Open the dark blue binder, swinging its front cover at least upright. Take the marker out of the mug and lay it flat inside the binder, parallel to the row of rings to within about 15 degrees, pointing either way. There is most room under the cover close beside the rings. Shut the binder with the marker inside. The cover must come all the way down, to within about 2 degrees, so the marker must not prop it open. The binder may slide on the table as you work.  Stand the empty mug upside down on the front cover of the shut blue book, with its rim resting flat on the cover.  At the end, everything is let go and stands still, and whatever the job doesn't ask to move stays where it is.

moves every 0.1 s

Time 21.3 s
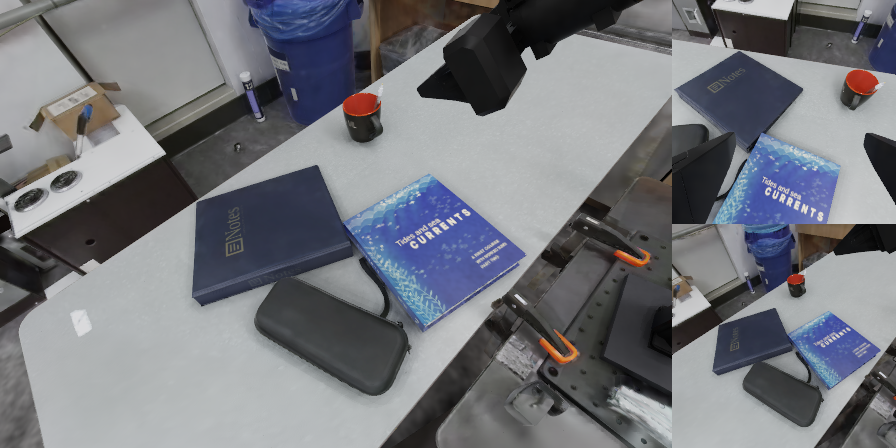C553 R525543332438563546559499581086

R497504502498501501500
R493509505496502502500
R492512506495502502500
R492511506495502502500
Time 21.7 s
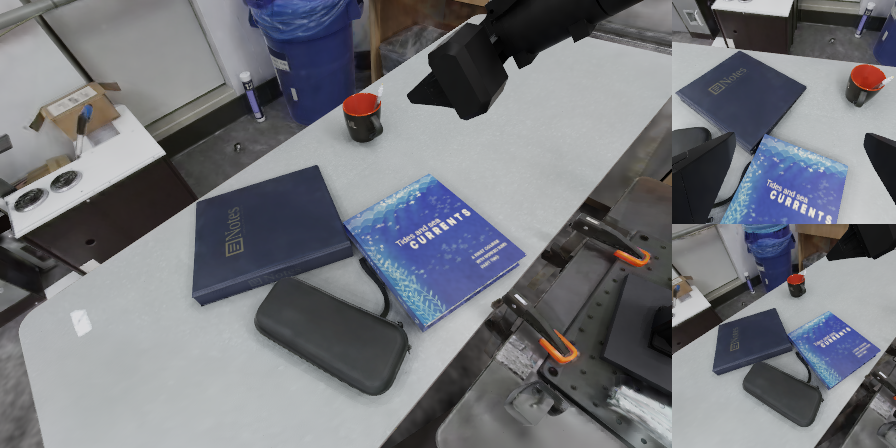C553 R523547334437564544560504580086

R492510506495502502500
R492511506495503502500
R493510505496502502500
R493510505496502502500
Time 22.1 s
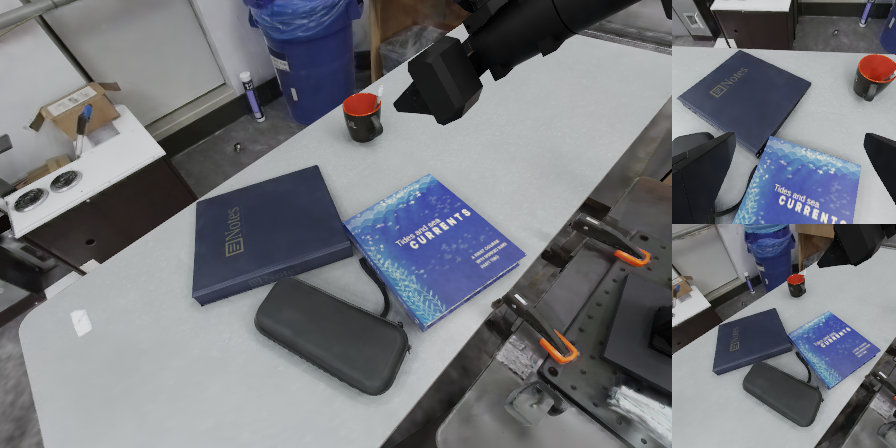C553 R520551336437565542562511577086

R492510505496502502500
R492511506495503502500
R492511506495502502500
R492510506495502502500
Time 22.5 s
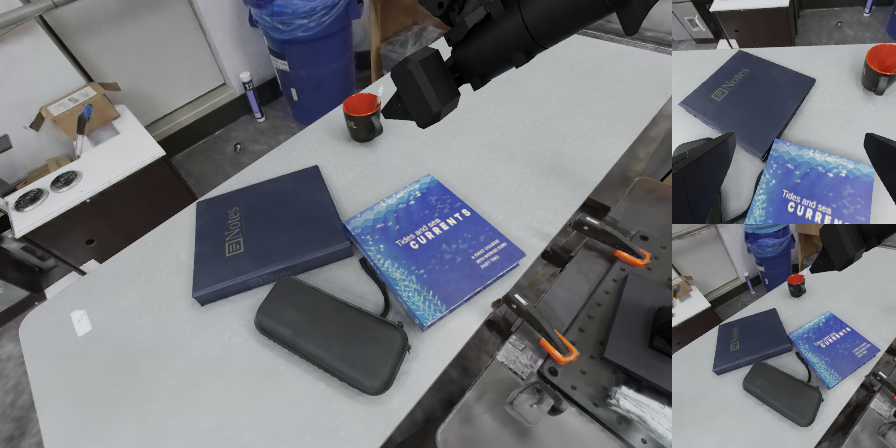C553 R517555338437567540565517574086

R491511506495502502500
R493509506496503502500
R493509505496502502500
R493511505495502502500
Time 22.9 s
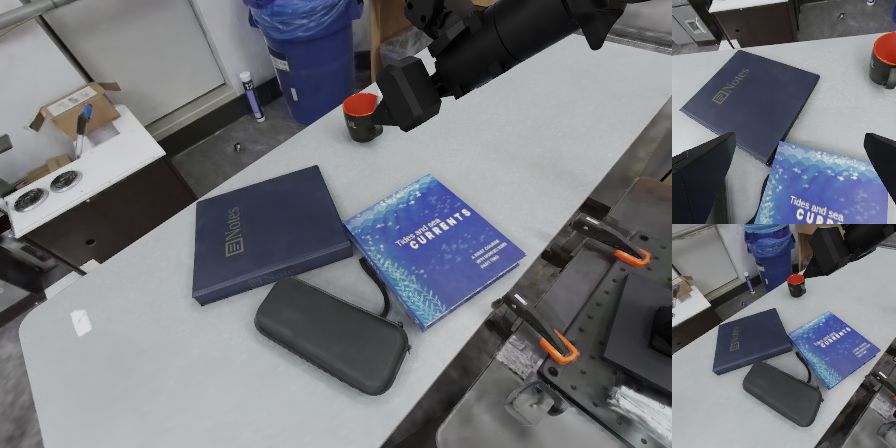C553 R514560341436567537566523571086

R492511506495502502500
R491511506495503502500
R492511506495503502500
R492510506495502502500
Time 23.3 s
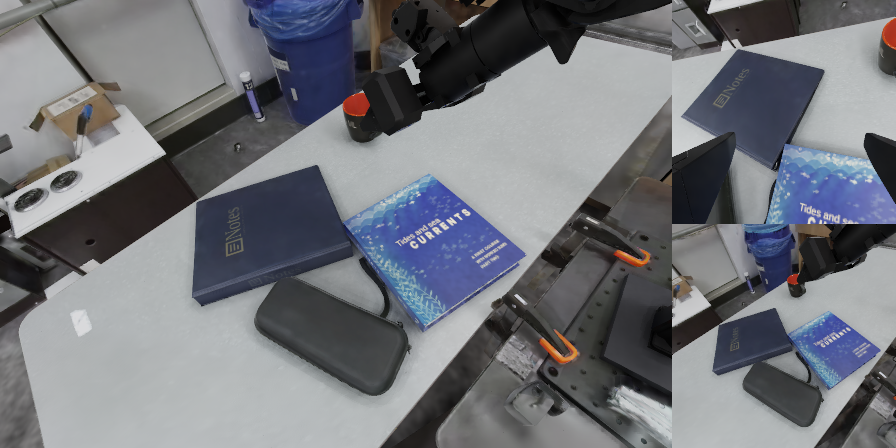C553 R511565343436568535568530567086

R493509505496502502500
R492509505496502502500
R492510506495502502500
R492511506495502502500
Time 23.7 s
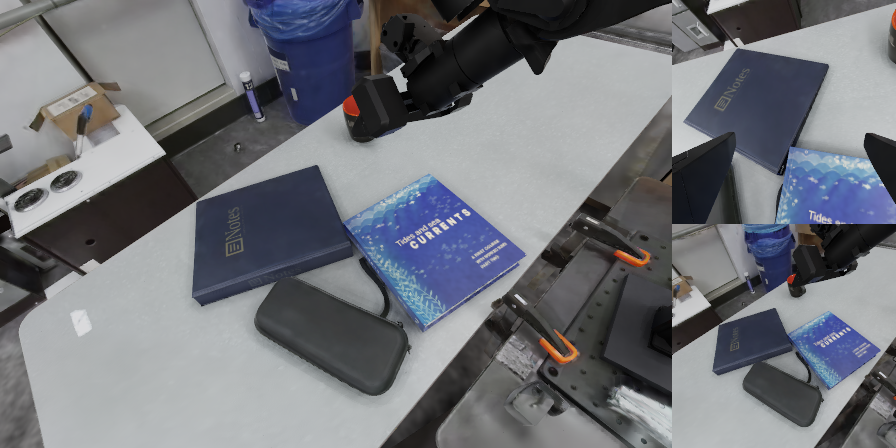C553 R508569345435569532569535563086

R492510506495502502500
R492510506495503502500
R492510506495503502500
R493509505496502501500
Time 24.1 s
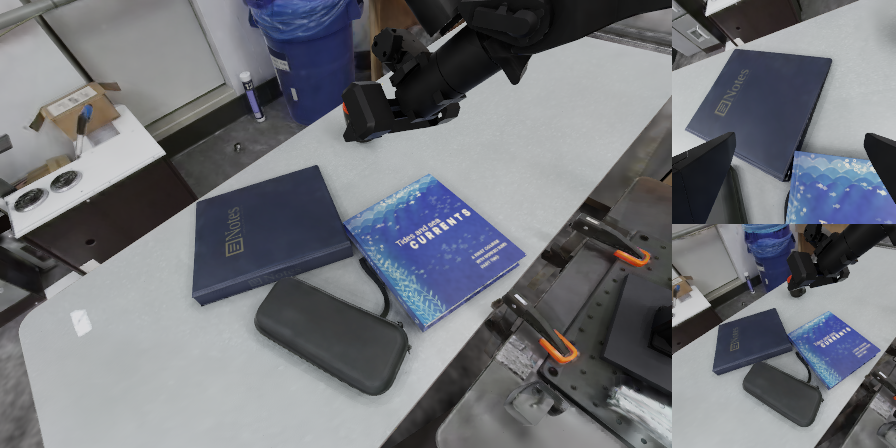C553 R505574347435570530570541558086

R493509505496502501500
R492509506495502502500
R491510506494502502500
R492510506495502502500
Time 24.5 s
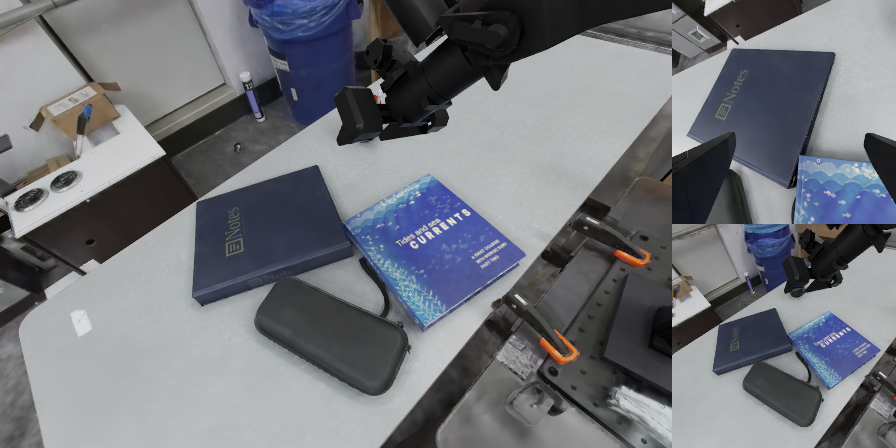C553 R502578350434571527571546553086

R492510506496502502500
R492510505495502501500
R493509504496502501500
R496505503497502501500
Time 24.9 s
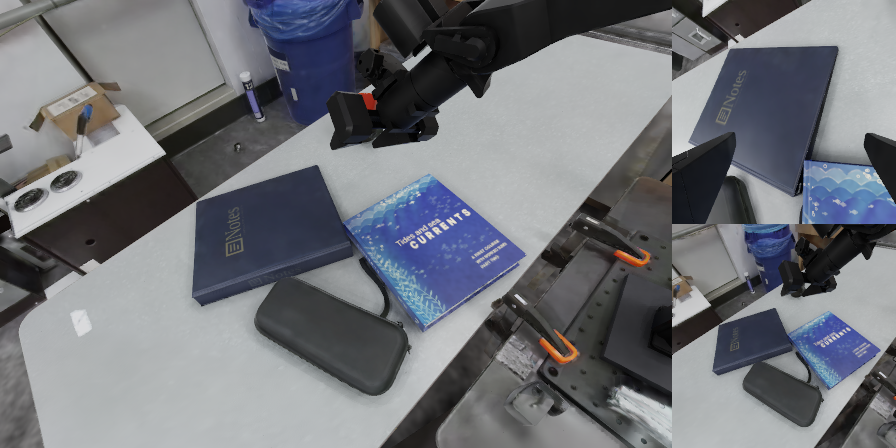C553 R499582352434571524572550549086

R497505503498502501500
R496504504497501501500
R495506504497501501500
R495505503497501501500
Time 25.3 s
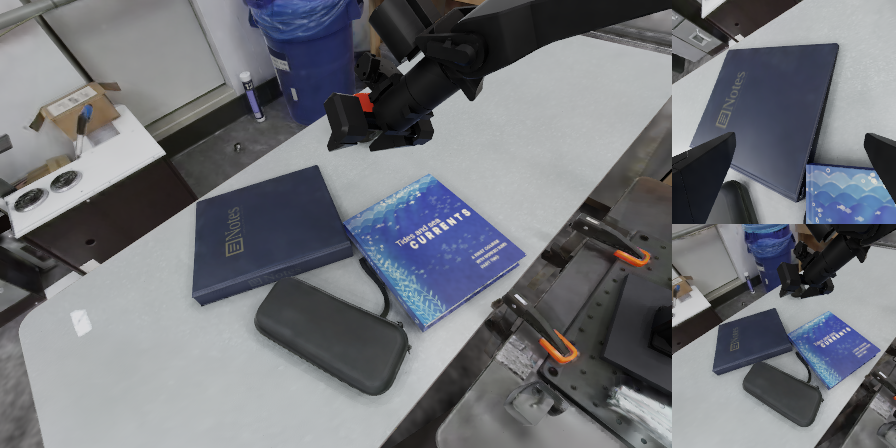C553 R498584353434571523572552546086

R496505503
R496504502498501501500
R496504502498501501500
R497503503498501500500
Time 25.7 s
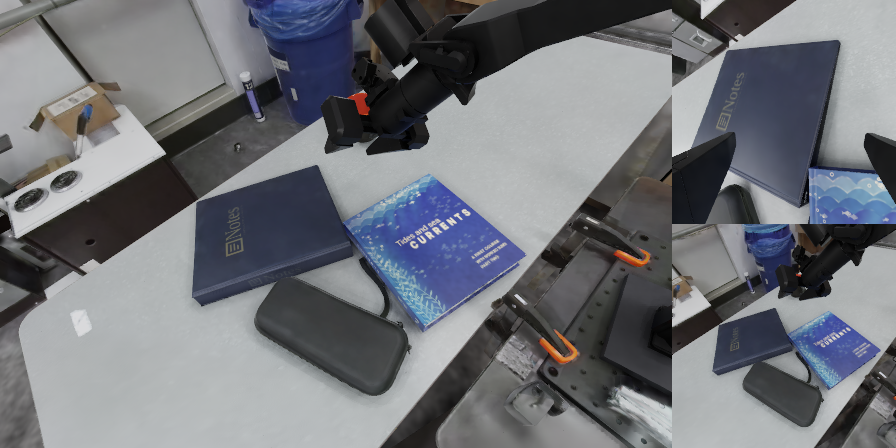C553 R496586354433571522572554543086

R497503503498501500500
R497502502
R497502502498501501500
R497503502
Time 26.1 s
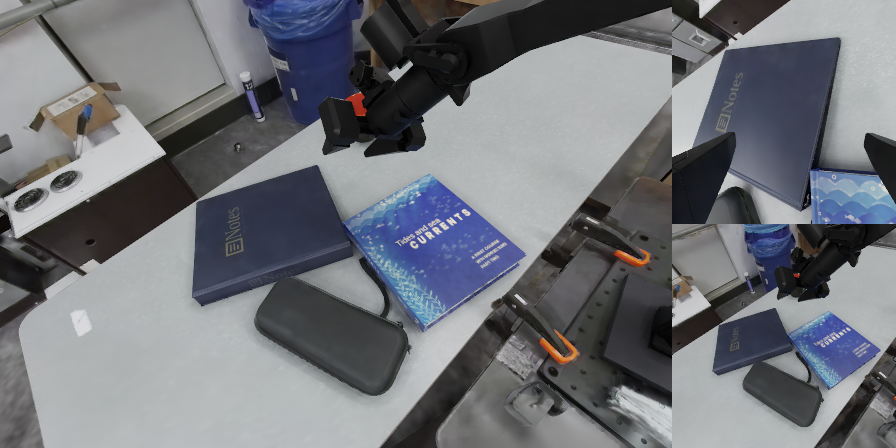C553 R496587354434572521572555542086

R497503502498501501500
R498503502
R497502502498501501500
R497503503
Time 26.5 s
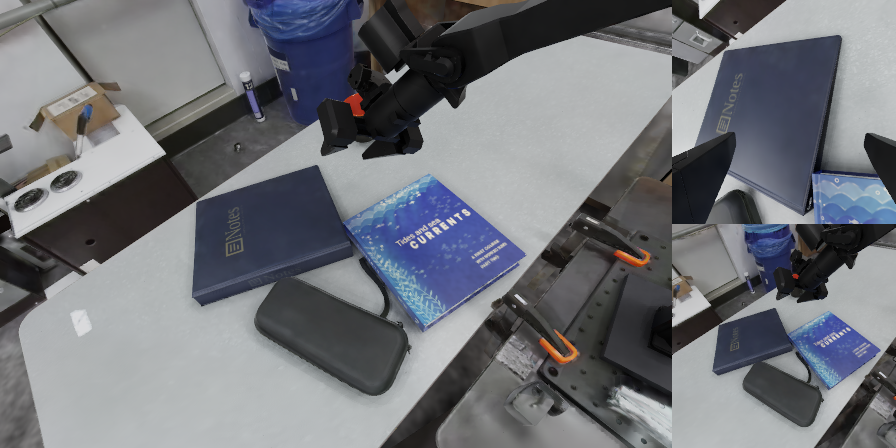C553 R494589355433572520572557539086

R497503502499501500500
R499503502
hold
hold
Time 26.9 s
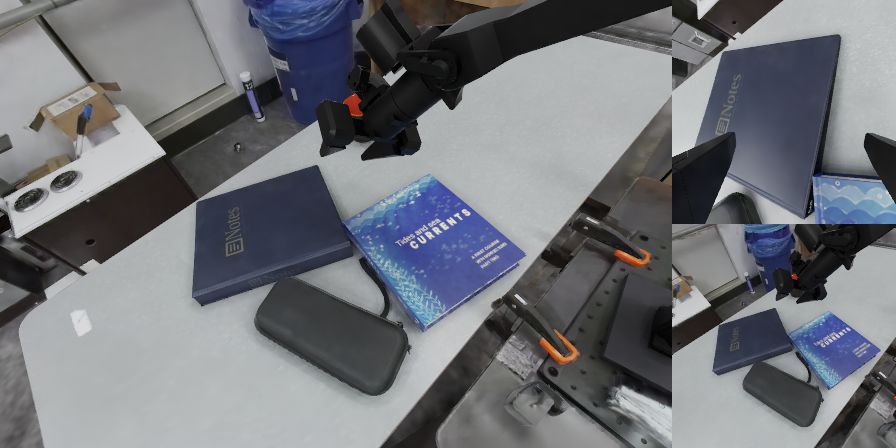C553 R494590356433572520573557539086

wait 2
R496503502498502501500
R492508503496504502500
R490512504496504501500
R490511504496504501500
